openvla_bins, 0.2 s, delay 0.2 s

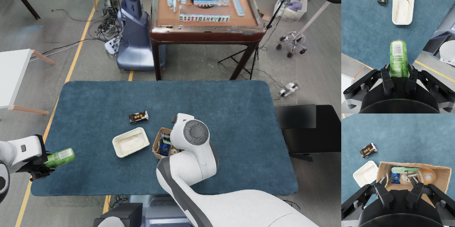R 16 126 715, -16 23 96, 97 21 11, 76. L -476 190 593, -3 36 93, 47 83 -30, 55. Camera 890, 1 -40 -92

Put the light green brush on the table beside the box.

124 132 147 128 128 128 229 128 128 128 128 128 128 45
